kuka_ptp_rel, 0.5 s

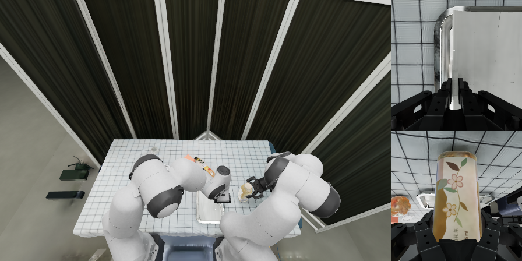R joints -48 18 8 -136 28 103 -25, 307 -361 104, -19 80 -57, -98 -21 3, 59. L joints -49 22 -8 -132 -10 151 85, 260 -193 48, -14 -4 -99, -4 100 -4, 9. Camera -109 -39 1138, 67 1 -75, 3 -100 1

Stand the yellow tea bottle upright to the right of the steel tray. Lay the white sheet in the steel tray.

R: PTP_REL {A1 0.06, A2 0.17, A3 -0.03, A4 -0.22, A5 0.01, A6 0.55, A7 -0.11}
R: GRIP(19.5)
L: PTP_REL {A1 0.51, A2 -0.21, A3 -0.44, A4 -0.30, A5 0.50, A6 0.06, A7 -0.41}
L: GRIP(0.3)
